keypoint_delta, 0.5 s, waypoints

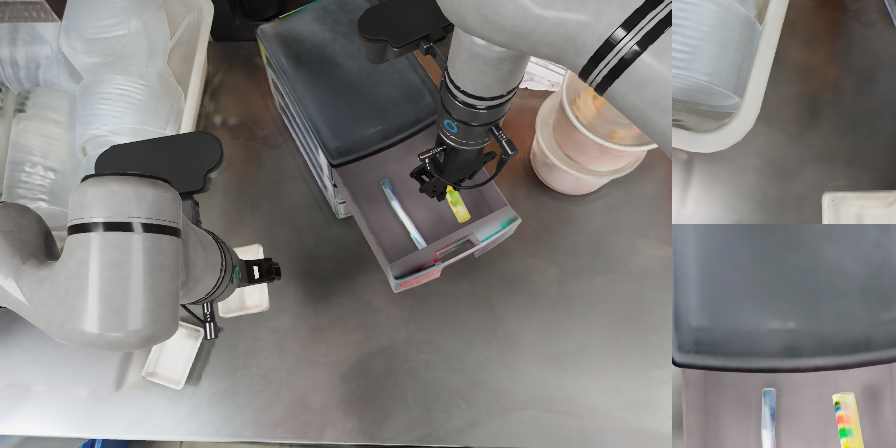R 94 565 258, 0 100 1, 90 0 44, 11. L -140 586 160, -4 98 22, 99 0 17, 55. Camera 713, -5 93 36, 100 5 0

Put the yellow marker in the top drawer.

R500524500488499494512499505 L500500500489500498512500502
